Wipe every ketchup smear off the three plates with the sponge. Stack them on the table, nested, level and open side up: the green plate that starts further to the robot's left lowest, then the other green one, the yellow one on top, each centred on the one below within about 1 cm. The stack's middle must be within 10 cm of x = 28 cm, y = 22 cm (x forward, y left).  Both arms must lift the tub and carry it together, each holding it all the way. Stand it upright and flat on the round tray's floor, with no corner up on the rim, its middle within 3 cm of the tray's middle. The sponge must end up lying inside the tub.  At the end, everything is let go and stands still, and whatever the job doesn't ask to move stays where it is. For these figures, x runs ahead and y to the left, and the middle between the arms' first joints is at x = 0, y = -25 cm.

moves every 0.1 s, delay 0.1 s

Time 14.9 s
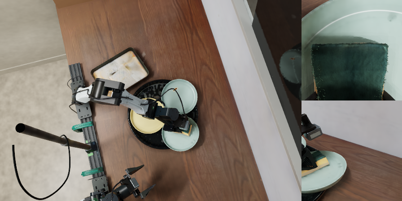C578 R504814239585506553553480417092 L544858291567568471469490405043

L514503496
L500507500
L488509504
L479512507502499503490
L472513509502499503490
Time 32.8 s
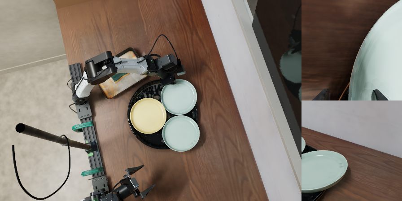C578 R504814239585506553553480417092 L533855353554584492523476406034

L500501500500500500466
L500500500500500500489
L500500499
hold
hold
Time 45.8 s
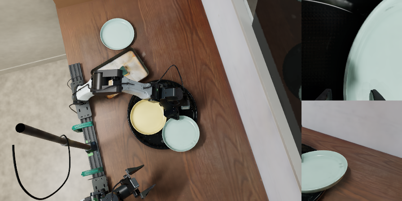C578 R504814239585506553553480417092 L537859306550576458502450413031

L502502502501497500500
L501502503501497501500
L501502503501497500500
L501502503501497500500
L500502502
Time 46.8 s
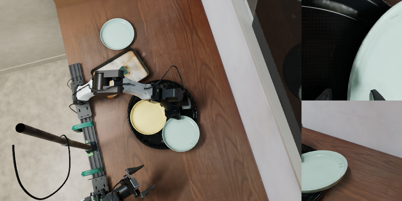C578 R504814239585506553553480417092 L539859306552576460505451413031

L498502500
L498502500
L498502500500500501469
L498502500500500501469
L498502500500500501490
L498502500
L498502500
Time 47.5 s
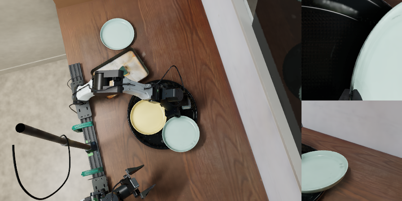C578 R504814239585506553553480417092 L539859306552576460505451413002

L498502500
L506481497500501498498
L514461495500501494498
L514448495500501495498
L513436495500500494498
L511433498500500493498
L510436499499500493498
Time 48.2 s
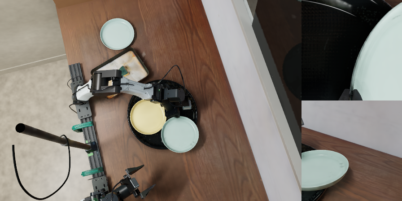C578 R504814239585506553553480417092 L537852305547579461507452412002

L509444500499500493498
L510450500499500493498
L511456500499500492498
L513459500499500491498
L512462500499500491498
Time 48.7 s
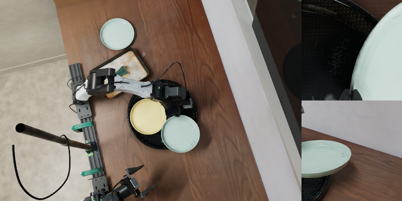C578 R504814239585506553553480417092 L537846305546580461508453412002

L511464500499500492498
L511465500499500492498
L511465500499500491498
L510469500499500492498
L506481500499500495498
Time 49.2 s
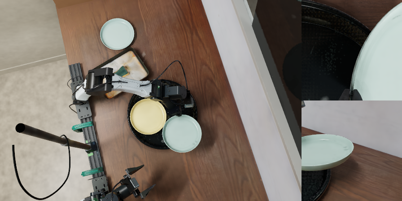C578 R504814239585506553553480417092 L539838305550577461505452412002

L503493500
L499502499
L499503499
L499503499
L499503499
L499503499
L499503499
L499503499
L499503500
L499503500
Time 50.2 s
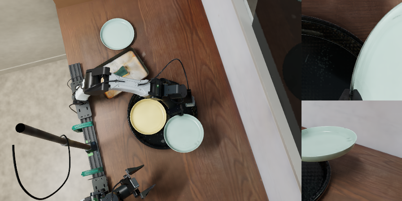C578 R504814239585506553553480417092 L540836305552576460504451413002

L499503500
L489503510500492502498
L480503521499485502498
L461501540499472505498
L452495556500461505498
L446493569500452505498
L445495574500448505498
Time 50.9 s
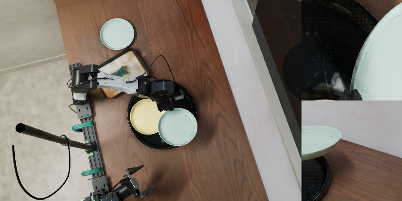C578 R504814239585506553553480417092 L524836316558577474532449420002

L442499576500446507498
L441501577500445507498
L437503576500445508498
L436504576500445507498
L434504576501445507498
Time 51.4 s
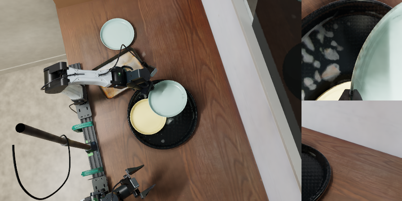C578 R504814239585506553553480417092 L500833342556582510578452459002

L433505575501446507498
L432505574501447507498
L430506572501447508498
L429506570501448508498
L428507568502448509498
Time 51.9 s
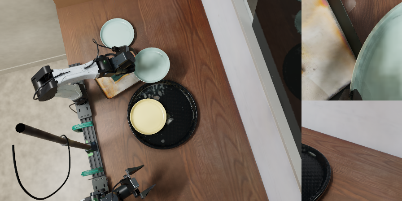C578 R504814239585506553553480417092 L478834367535587536590458514002

L430505566502450508498
L431505565502451509498
L439508560502456508498
L444512554502460508498
L455531533500471509498
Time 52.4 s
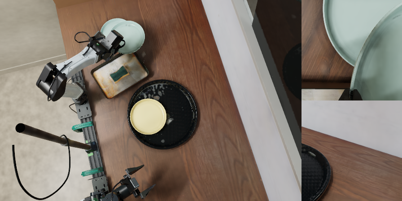C578 R504814239585506553553480417092 L453839391501590544566466568002

L465544518500480509498
L475546503498489509498
L476544492496494510498
L486518500501496507498
L492498509505497504498
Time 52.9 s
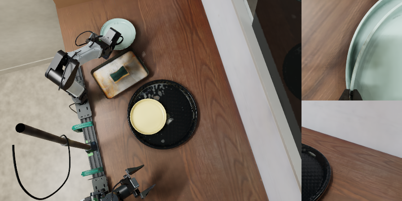C578 R504814239585506553553480417092 L446853397490591541553470580002

L493493510505497504498
L492494508504497504498
L492494507504497505498
L492494507504497505498
L492494507504497504498
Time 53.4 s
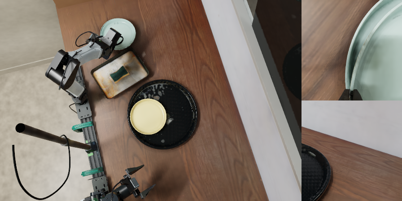C578 R504814239585506553553480417092 L446853398490590542552469579002

L492495507503498504498
L493495506503498504498
L495496505502499503498
L496499502
L497500500
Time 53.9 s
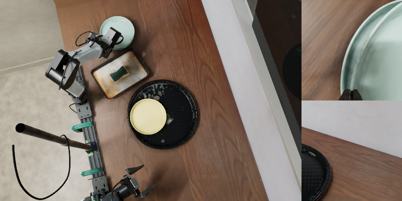C578 R504814239585506553553480417092 L445852400486588545551467579002

L498501499
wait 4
L496513495497500502498
L491524492495499503498
L491529491495500503498
L493528490495500503498
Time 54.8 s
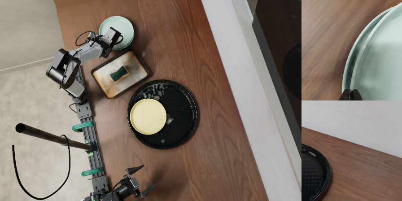C578 R504814239585506553553480417092 L444854400485588544551469580002

L496523491496501502498
L497522491497501502498
L500511497499501500498
L504503501500501498498
L503503500
